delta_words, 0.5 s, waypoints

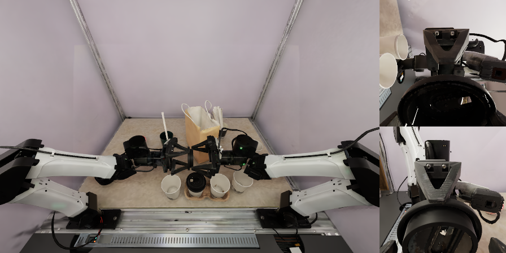R 20 407 296, -100 1 1, 1 0 100, 94. L -14 409 292, 100 1 0, 1 -100 2, 90. Camera 663, 0 64 77, 100 0 0

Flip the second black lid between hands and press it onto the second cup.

R down 1 tipaway 0 close 28 L right 0 tipaway 0 close 4
